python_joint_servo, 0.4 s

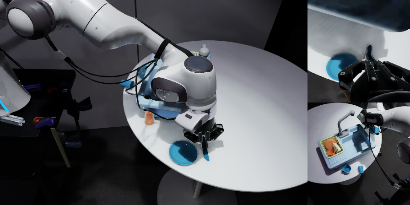R joints -14 61 -7 -66 13 136 66, 775 -243 15, 19 0 -98, 98 0 19, 11. Camera 589 -720 686, 1 72 -70, 100 -2 0
arm.servo_j([-0.236, 1.061, -0.120, -1.145, 0.227, 2.375, 1.148])
arm.gripper.move(0.011)

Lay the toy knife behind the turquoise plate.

arm.servo_j([-0.248, 1.015, -0.111, -1.181, 0.235, 2.390, 1.120])
arm.gripper.move(0.053)
